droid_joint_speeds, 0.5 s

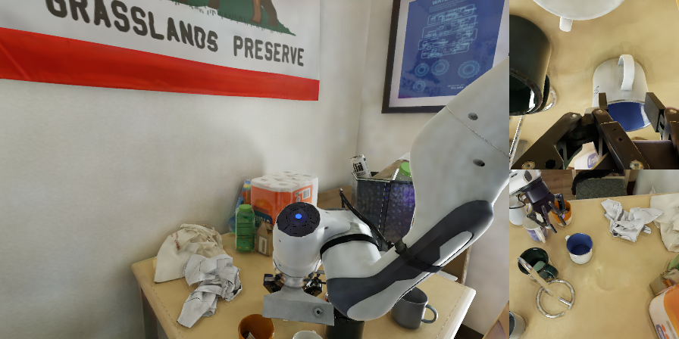R joints 44 32 -26 -115 -35 150 98, 636 154 120, 36 -38 -85, 72 69 -1, 41. Camera 257 577 573, 77 -60 -21, -61 -79 2

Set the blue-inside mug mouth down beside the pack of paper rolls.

[-0.01, 0.01, 0.01, 0.01, 0.00, -0.01, 0.01, 0.52]
